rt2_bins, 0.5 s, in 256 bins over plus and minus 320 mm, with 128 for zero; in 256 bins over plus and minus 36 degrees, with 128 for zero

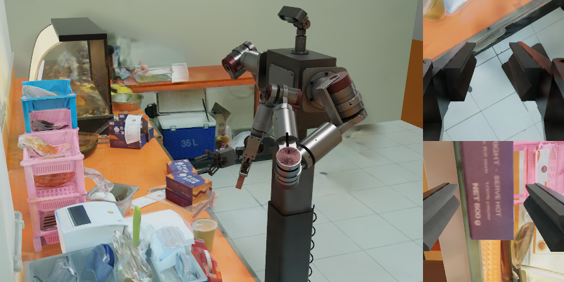R 283 -323 35, 99 12 -10, 10 -6 99, 57. L 314 262 212, 21 -18 -96, -51 -86 5, 30. Camera 936 1678 932, -32 -88 -34, -94 34 0

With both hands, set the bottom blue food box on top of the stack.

0 128 107 129 147 154 178 176 128 70 118 113 88 73 248
